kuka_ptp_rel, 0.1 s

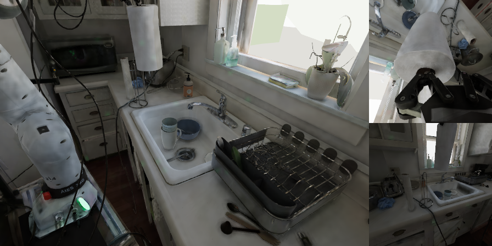R joints 0 -13 24 -90 2 108 10, 520 271 554, 48 16 -86, -29 96 2, 46. Camera -6 -593 559, 59 60 -54, 72 -70 1

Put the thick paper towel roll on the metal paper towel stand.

PTP_REL {A1 0.13, A2 0.15, A3 0.06, A4 0.03, A5 -0.13, A6 0.22, A7 0.12}
GRIP(6.5)
